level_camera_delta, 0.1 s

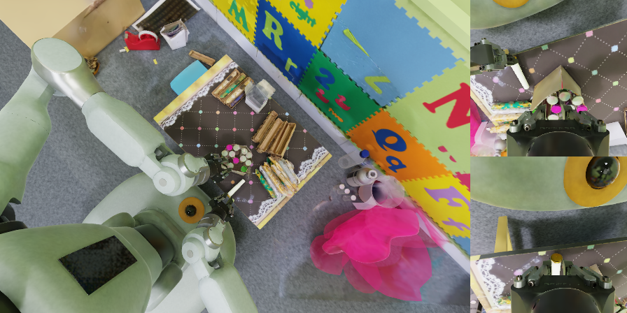R -18 949 20, 24 85 46, -68 -19 71, 19. L -18 864 121, 41 89 21, -45 0 89, 27. Camera 977, 0 99 17, 100 0 0

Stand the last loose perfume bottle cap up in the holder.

R502466505496506508487 L479476502500500499499
